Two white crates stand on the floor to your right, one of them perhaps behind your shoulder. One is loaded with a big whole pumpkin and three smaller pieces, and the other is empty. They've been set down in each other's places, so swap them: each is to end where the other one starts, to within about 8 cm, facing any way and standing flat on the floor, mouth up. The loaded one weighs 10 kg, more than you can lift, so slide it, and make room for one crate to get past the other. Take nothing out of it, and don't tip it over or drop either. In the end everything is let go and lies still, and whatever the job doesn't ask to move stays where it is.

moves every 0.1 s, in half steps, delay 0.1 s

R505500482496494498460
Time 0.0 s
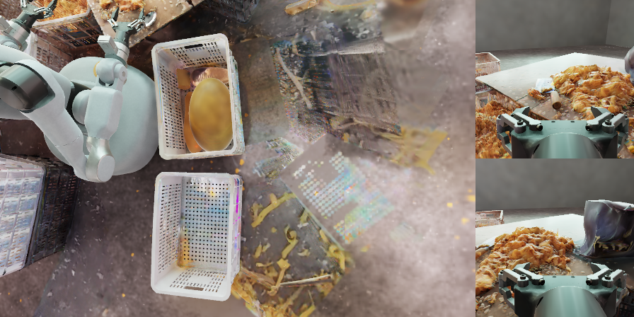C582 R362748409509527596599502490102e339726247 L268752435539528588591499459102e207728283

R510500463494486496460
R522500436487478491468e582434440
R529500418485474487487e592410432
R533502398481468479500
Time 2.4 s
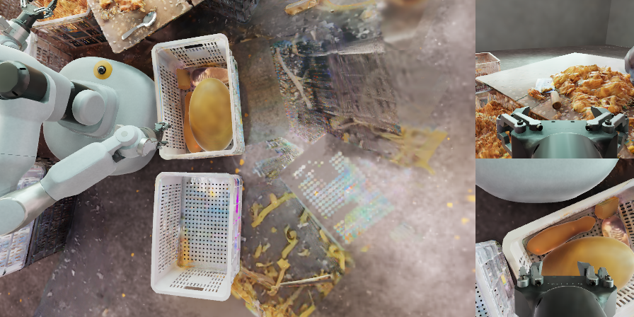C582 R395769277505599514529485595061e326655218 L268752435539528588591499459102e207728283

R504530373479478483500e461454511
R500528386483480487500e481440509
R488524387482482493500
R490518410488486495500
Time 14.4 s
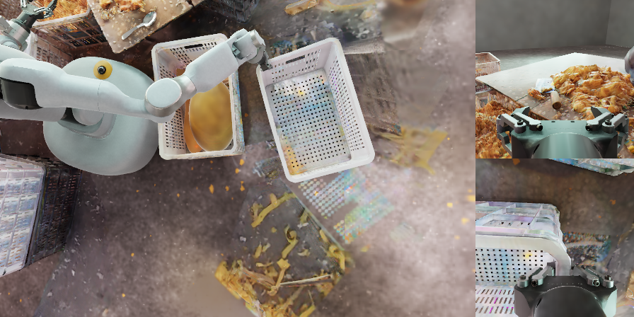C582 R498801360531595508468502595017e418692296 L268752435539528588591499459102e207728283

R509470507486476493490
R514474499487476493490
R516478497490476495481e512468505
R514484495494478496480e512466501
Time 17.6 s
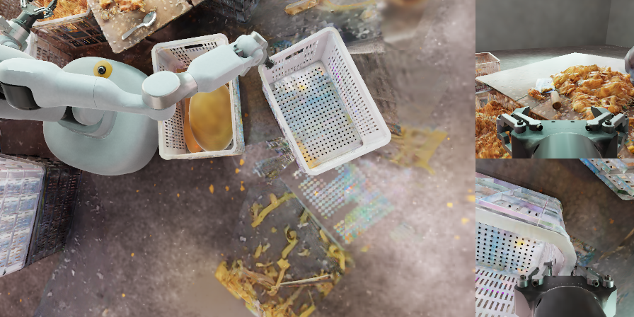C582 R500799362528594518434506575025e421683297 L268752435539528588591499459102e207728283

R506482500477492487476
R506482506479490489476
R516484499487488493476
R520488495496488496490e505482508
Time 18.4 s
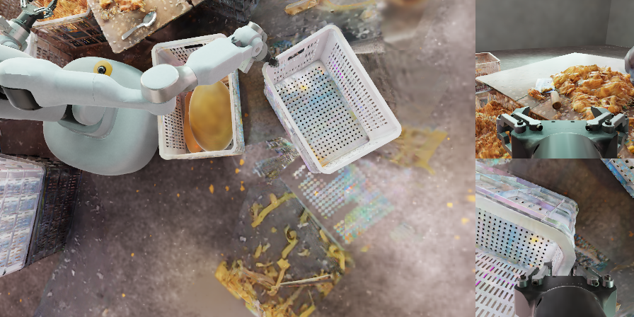C582 R505796359533594509426520564027e421681300 L268752435539528588591499459102e207728283

R525504484500494498490
R521508487
R513516489506504502490
R509520489512508505490
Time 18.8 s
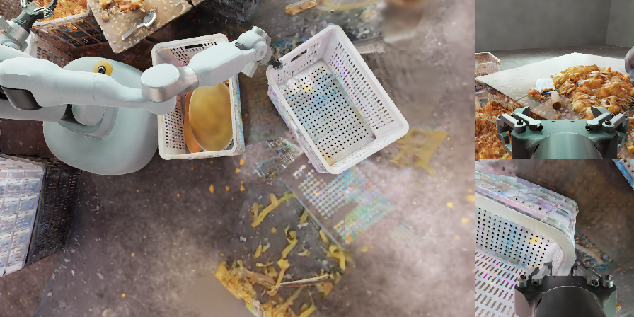C582 R508797357532594512425518563026e421681301 L268752435539528588591499459102e207728283

R507516489508506503490e501500510
R505506490500502500476e501496508
R506500494496498498476
R504500498498500498476
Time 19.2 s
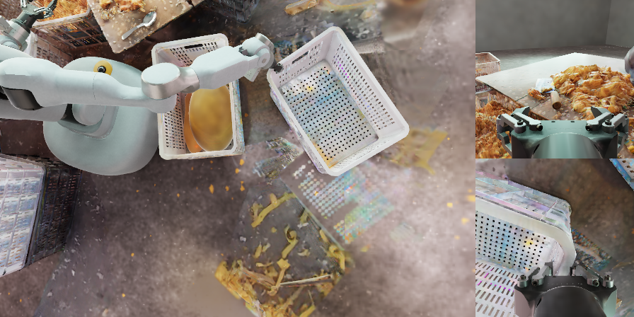C582 R508799356530594515426514566024e421682302 L268752435539528588591499459102e207728283

hold
hold
hold
hold
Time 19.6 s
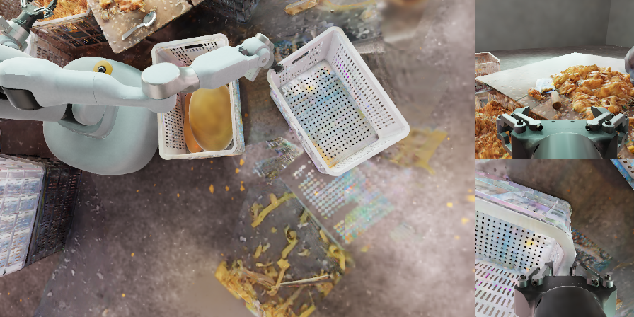C582 R508799356531594514426514566024e421682302 L268752435539528588591499459102e207728283

R504506502502506502490
R506512504506514504490
R506514502510516505490
R502520500508514505478
R496520496504508504539
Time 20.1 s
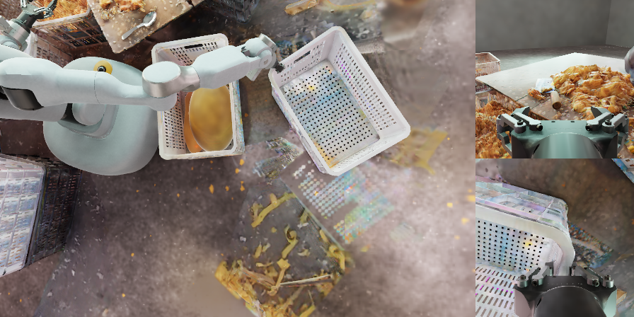C582 R511799357531593518433508574022e421684304 L268752435539528588591499459102e207728283

R490518495498502502540
R486516493498500504535
R484512497500500504516
R488508501
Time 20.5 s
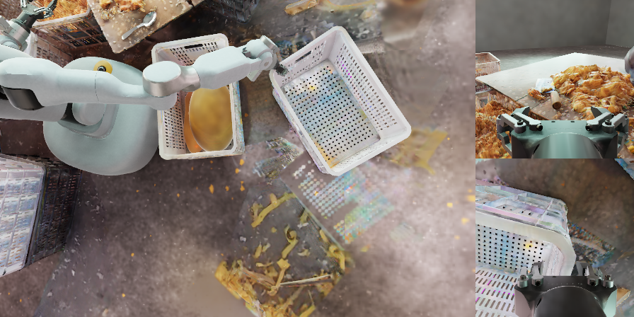C582 R511801357531594517434509574060e421685304 L268752435539528588591499459102e207728283

R490508501
R490506503
R490506503
R490496503
R492484503
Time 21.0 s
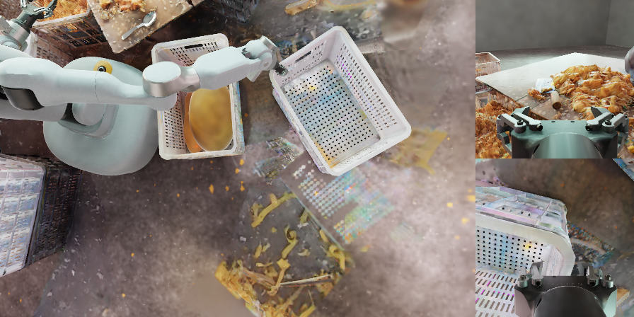C582 R510801357530594517433508574060e421683303 L268752435539528588591499459102e207728283

R496452500
R496428504
R492402505506500502500
R484392507510500503500
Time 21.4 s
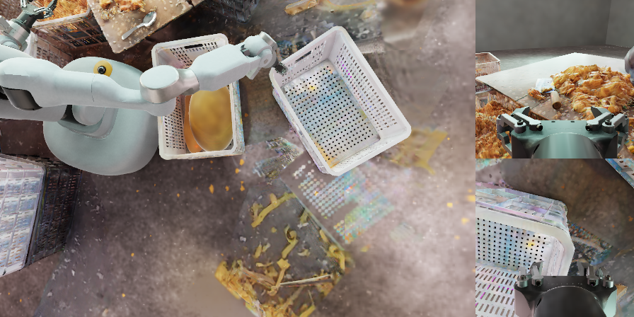C582 R510788356530594517434507575060e422675295 L268752435539528588591499459102e207728283

R459422491529502508500
R431460481545504513500
R404500436539500513500
R387518421533494512500
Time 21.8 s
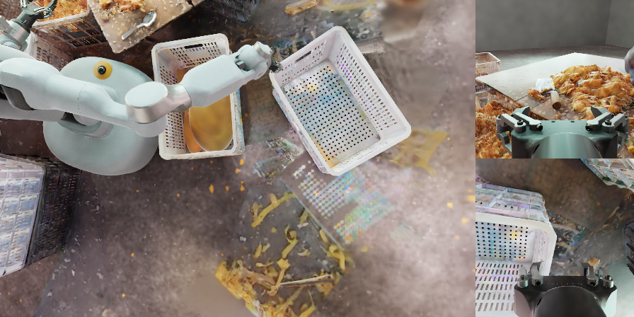C582 R500775355526586544436481574060e420660280 L268752435539528588591499459102e207728283

R376524410521488511500
R376518406513486509500
R378506410507484508500
R378502410500482506500
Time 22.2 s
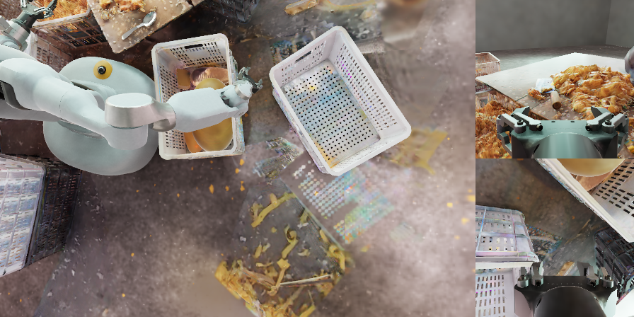C582 R477776340517580557430469564060e416644272 L268752435539528588591499459102e207728283

R380496412494478504500
R382492414490476503500
R386490415488476501500
R386490415486474501500
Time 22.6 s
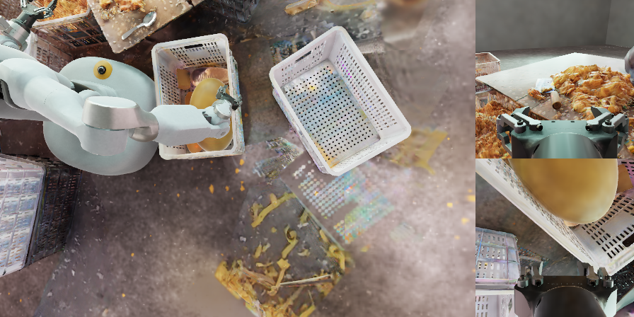C582 R455774323507583555420472552060e411631269 L268752435539528588591499459102e207728283

R384492417482474501500
R386492417480474499500e479438521
R386494419480472499500e484440533
R384496415478470499500
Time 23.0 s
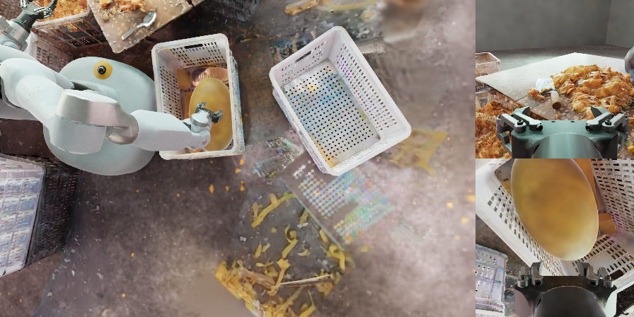C582 R434772307499589545410480538060e406620271 L268752435539528588591499459102e207728283

R386498419478472499500
R386502419476472500500
R387508421476472498500
R385510421476474498500e507484548
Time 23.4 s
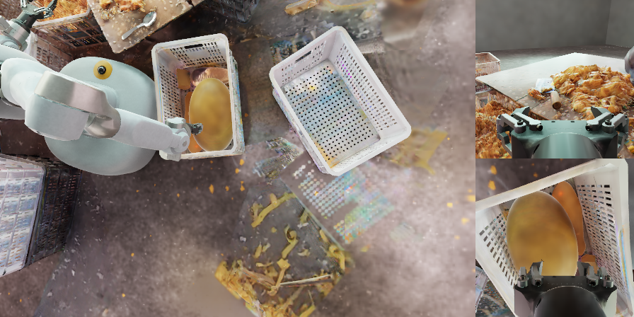C582 R414773292494596529403488519060e404613277 L268752435539528588591499459102e207728283

R381518424478474499500e517500549
R379522422476474500500
R389526431480478499500
R398526441484480499500
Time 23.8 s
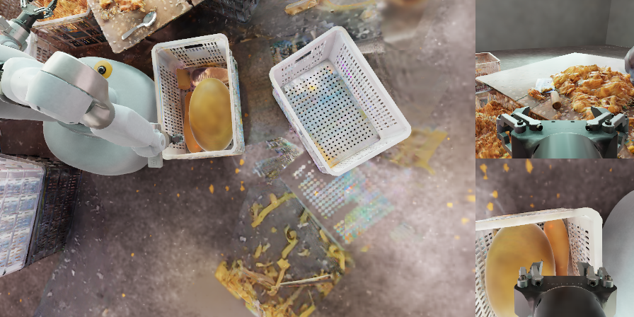C582 R393777278494599513400494501060e407614283 L268752435539528588591499459102e207728283

R419526451488486499500
R429522461490490501500
R450516471492494501500
R462512478494496500500
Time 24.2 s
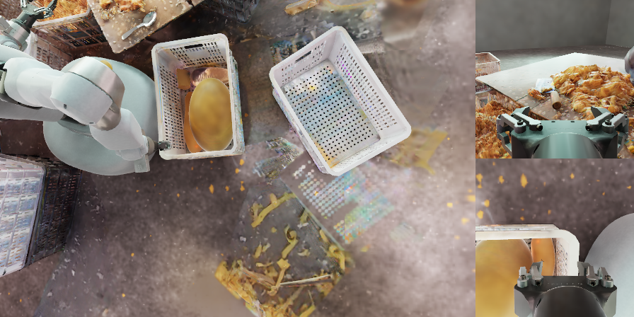C582 R381781270495600506400496493060e412621284 L268752435539528588591499459102e207728283

R479506487e511518509
R487502493e507508510
R494500498
R496500498
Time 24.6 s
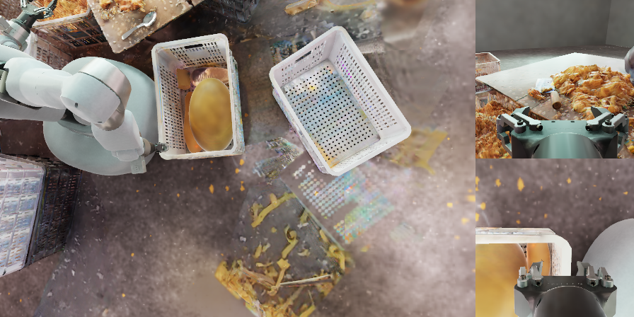C582 R379782269496600505400496491060e413624285 L268752435539528588591499459102e207728283

R496500498
R496500498
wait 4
R496528498500500502495
R496556496500498502495
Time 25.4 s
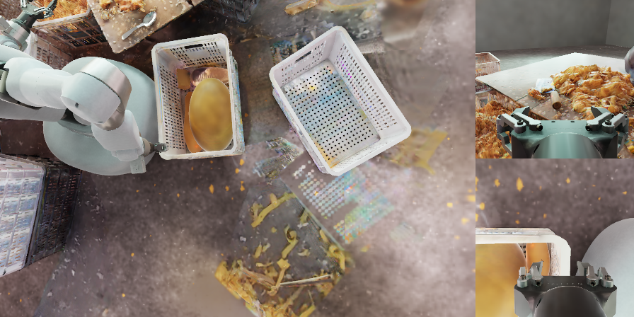C582 R378784268494600504400495492059e415627284 L268752435539528588591499459102e207728283

R500566500500498502491
R502556504500498500494
R504546506
R504526504
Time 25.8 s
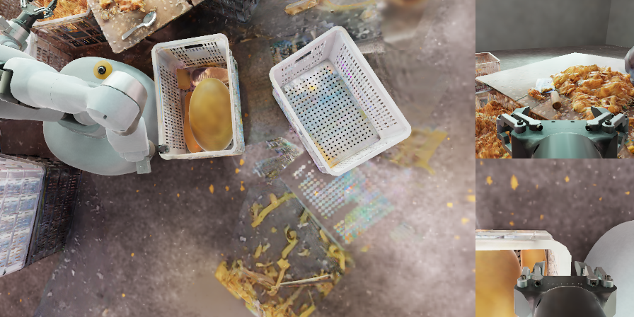C582 R377795268493600504401494491051e418637282 L268752435539528588591499459102e207728283

R504522504
R504522504
R502522504
R506520504
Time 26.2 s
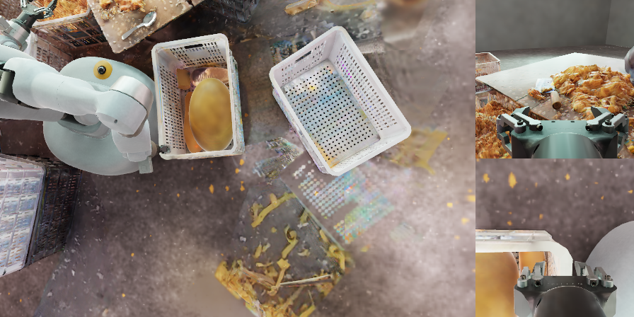C582 R377799268493600504401494491051e419642281 L268752435539528588591499459102e207728283

R506518504
R506516504
R504516504
R504516504
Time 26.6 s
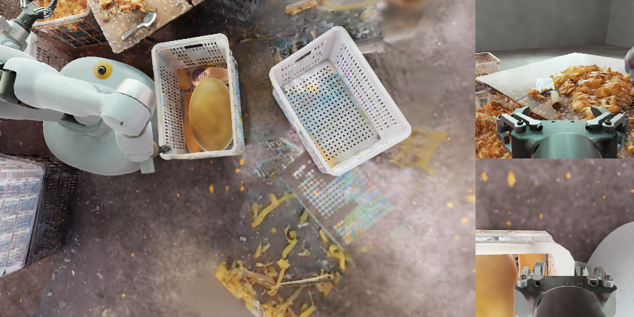C582 R377802268493600504401494491051e419645281 L268752435539528588591499459102e207728283

R504510504
R506504504
R506502504
R506502504
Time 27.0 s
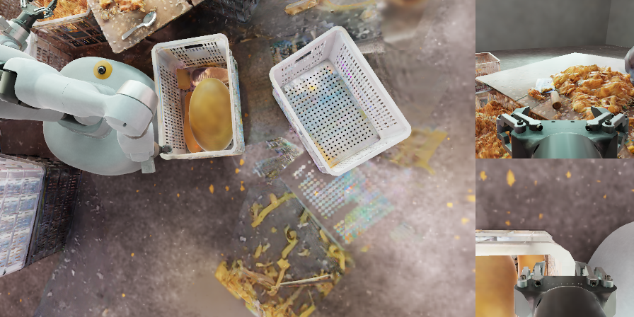C582 R377803268494600504401494491051e420647281 L268752435539528588591499459102e207728283

hold
hold
hold
hold
R504504500502502500479
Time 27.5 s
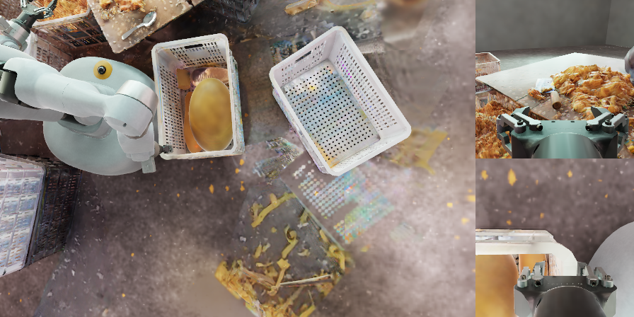C582 R378803268494600504401494491051e420647281 L268752435539528588591499459102e207728283

R506506502502502500479
R518496499500500496485
R530490498500500494500
R544492499501500492500
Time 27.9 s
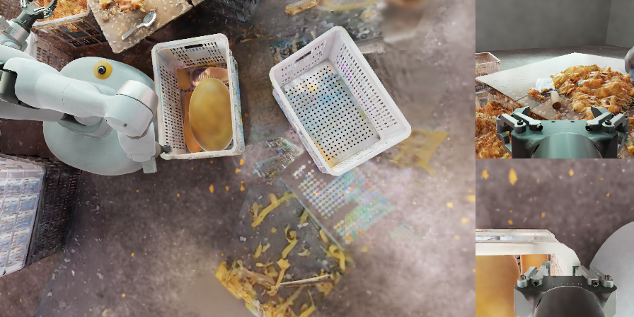C582 R379803269494600505401495491032e420647281 L268752435539528588591499459102e207728283

R558498500501500488500
R570504499501498484500
R582506501501498482500
R584502498501498482507
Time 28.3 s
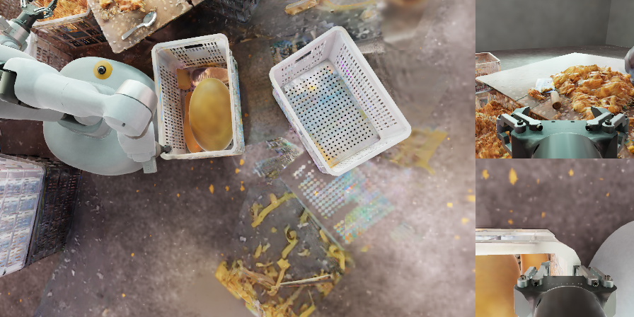C582 R379803269494600505401494491035e420646281 L268752435539528588591499459102e207728283

R588498496501498482500
R604496491501496482500e496474504
R605496487501494482500
R627494484501492480500e496468506
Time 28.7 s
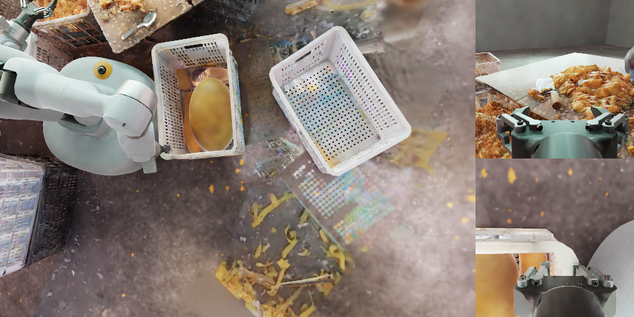C582 R379803269492600506401493490033e419646281 L268752435539528588591499459102e207728283

R621496480499492478500
R603498487501494482500
R615498486501492482500e496478504
R615496480499492480500
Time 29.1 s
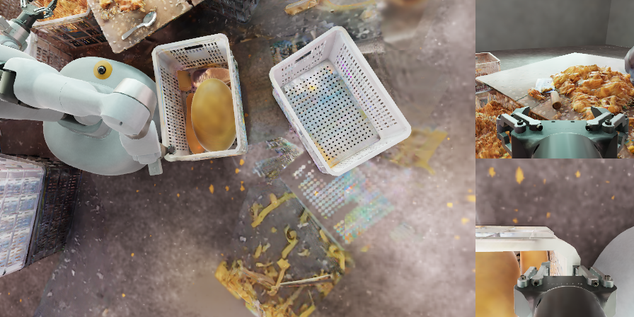C582 R384803267492599507401493486035e419644281 L268752435539528588591499459102e207728283

R625496480499492478500e496478506
R627494478499494478500
R637494477498492476500e497478508
R637494473496492476500
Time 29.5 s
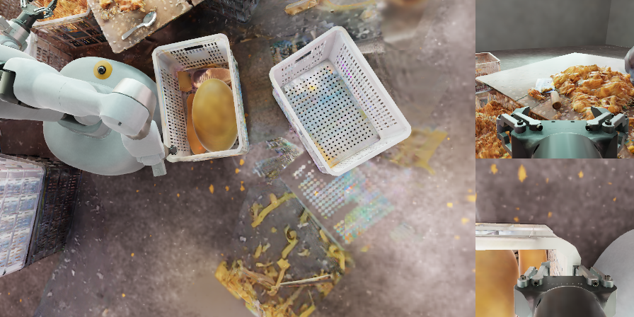C582 R387803266491599507402493483035e419643281 L268752435539528588591499459102e207728283

R637494477498492476500e499480508
R637492475498492476500e499480510
R649494474498494472500e499480510
R640490471496494472500
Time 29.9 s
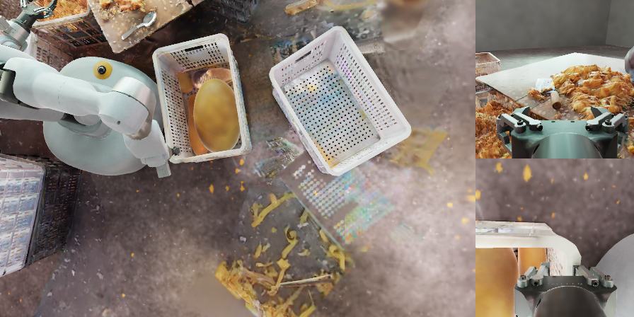C582 R385803267488599508402490482033e419643281 L268752435539528588591499459102e207728283

R672492469496492468500e497474510
R642490471496494474500e499478510
R650488472496496470500e497476512
R634486471494494474500
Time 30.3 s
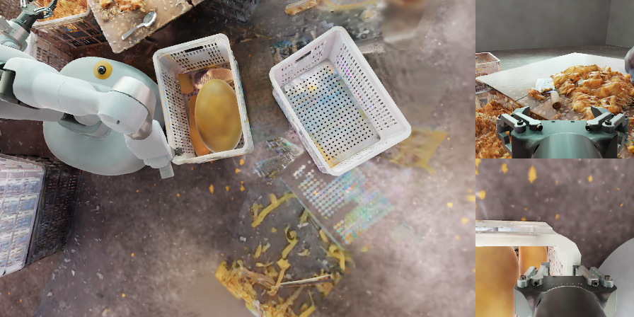C582 R389803266489599508403491479033e419642282 L268752435539528588591499459102e207728283

R652484470496494470500e495470508
R631480473496496474500
R664478467496494470500e495466512
R632482471496494476500
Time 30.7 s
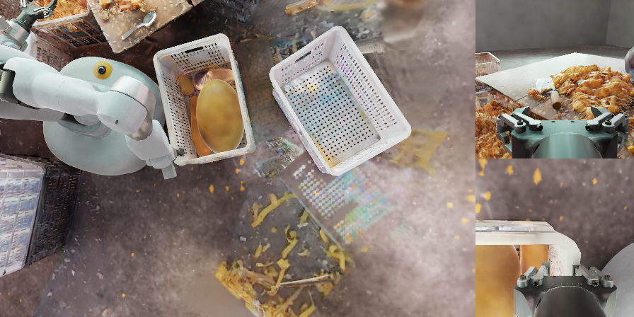C582 R391803266489599508403491478032e419642282 L268752435539528588591499459102e207728283

R662476467496494470500e495466512
R638480471496496472500e497472512
R658474465496494470500e495464514
R626480470494494476500
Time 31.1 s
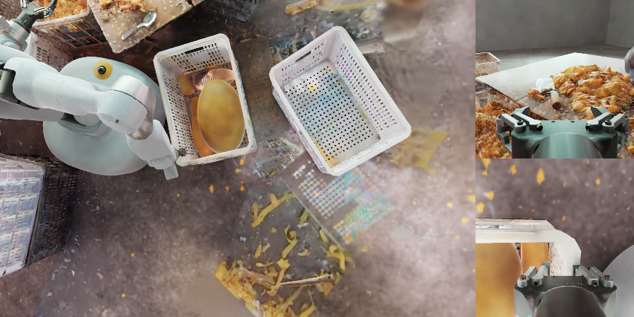C582 R400802263494599508403496475034e419641282 L268752435539528588591499459102e207728283

R597486484497496484500
R615486480497492482500e496480504
R611486481499492482500
R605490483499494482500
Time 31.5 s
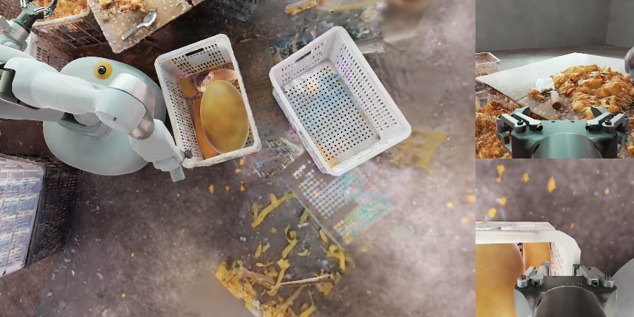C582 R403801262493600507404495473034e419640283 L268752435539528588591499459102e207728283

R619488482499494482500e498488504
R621488480499494480500
R627484482499494478500e496484504
R629484479496494476500
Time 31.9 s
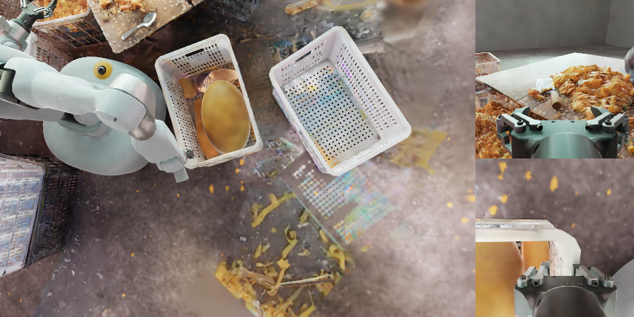C582 R402802263489599509405492471033e419640282 L268752435539528588591499459102e207728283

R657482474496492472500e496480506
R633480477496494476500
R627476486499494478500e496478506
R627476482499494478500
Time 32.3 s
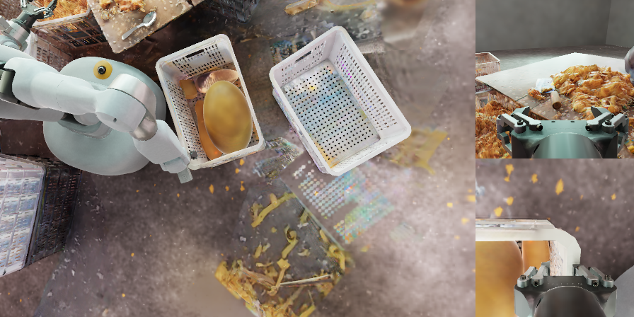C582 R411801260492599508406495467035e419640282 L268752435539528588591499459102e207728283

R611480489499494480500
R592484496501494484500
R598486499501494486500e498490500
R602486497499494484500
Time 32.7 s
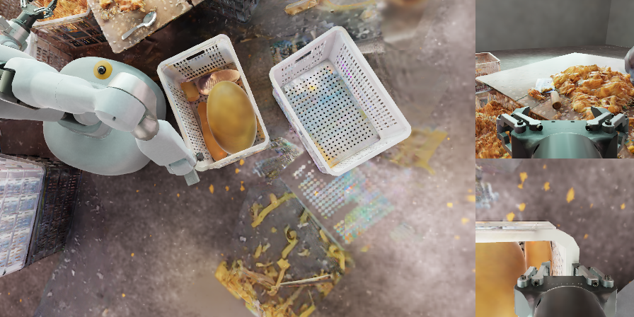C582 R417800258492599507407496463034e419640283 L268752435539528588591499459102e207728283

R602488497501496482500
R598488501501496484500
R598484501501494484500
R598480503501494482500
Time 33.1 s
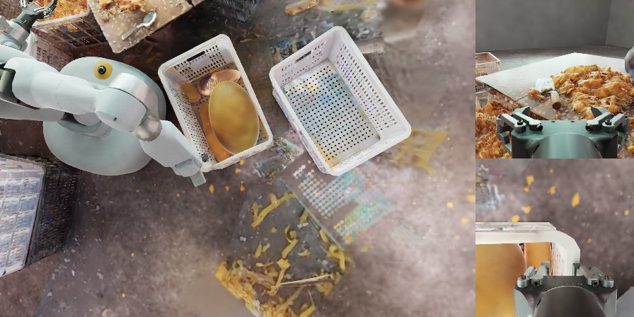C582 R421800257492599506408495461035e419640283 L268752435539528588591499459102e207728283

R611478507503494480500e496486498
R613480505503494482500
R615480508503496482500e496490496
R615482506503494482500
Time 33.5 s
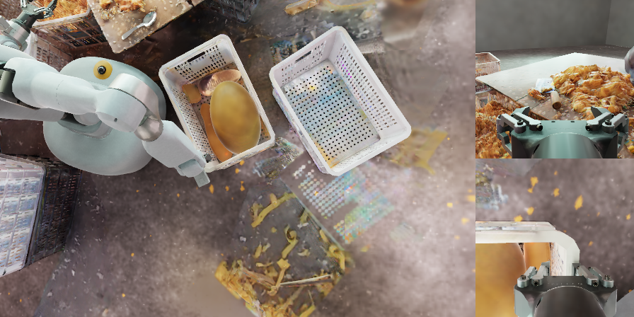C582 R426800256491599506410495457035e419641282 L268752435539528588591499459102e207728283

R607482509505496482500
R593484514505496484500
R585486516503496486500
R587490516503496486500
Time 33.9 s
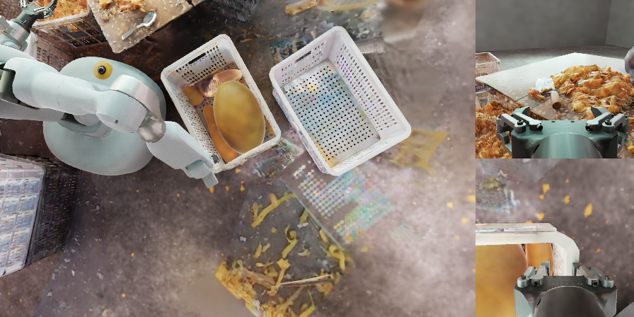C582 R432799255492599506411496454035e419641282 L268752435539528588591499459102e207728283

R595486516505496484500
R601482515505498480500
R613478517505498478500
R613474517505496478500
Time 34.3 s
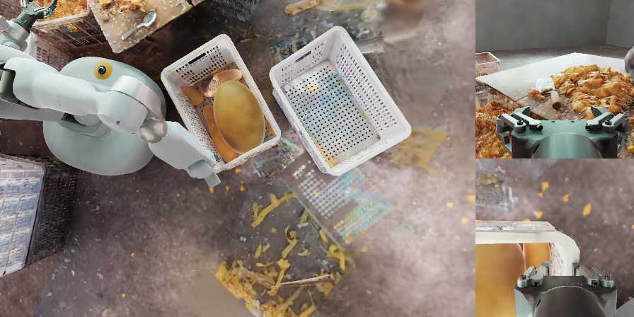C582 R434799255491599506413495452035e419642282 L268752435539528588591499459102e207728283

R601476517505498480500
R596478524505498482500e495488492
R590478522505498484500
R578480523505500484500
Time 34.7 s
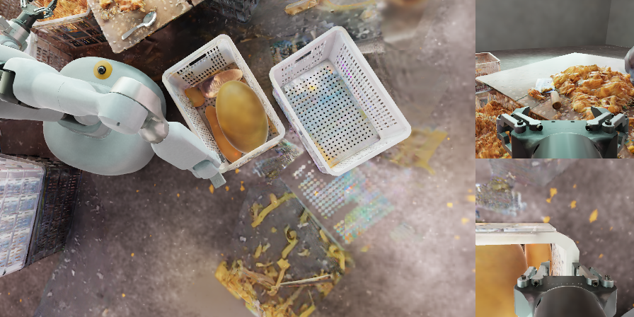C582 R439799254492600505413496450035e419642281 L268752435539528588591499459102e207728283

R568484524507500486500
R562486524507500486500
R562488522505502486500
R500500500500500500500
